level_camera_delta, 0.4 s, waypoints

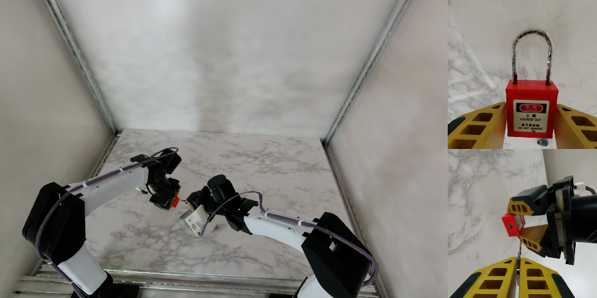R -104 672 361, -78 51 36, -42 -85 31, 2. L -178 733 395, 12 99 9, 34 -13 93, 38. Camera 825, 2 74 67, 100 -2 0

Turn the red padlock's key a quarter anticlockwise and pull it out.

R519533484432546518498 L511523482500504519462
